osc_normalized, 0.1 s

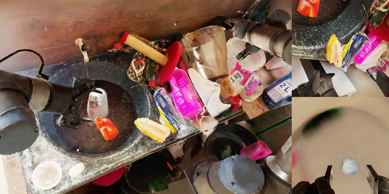R 448 -783 207, 0 0 -100, 17 -99 0, 54. L 367 43 389, -10 -74 -67, 62 -57 54, 87. Camera 105 131 982, 35 -37 -86, -42 -88 21

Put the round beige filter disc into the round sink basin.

[-0.001, 0.001, 0.015, -0.003, -0.006, 0.000, -0.46, 0.000, 0.000, 0.000, 0.000, 0.000, 0.000, -1.00]
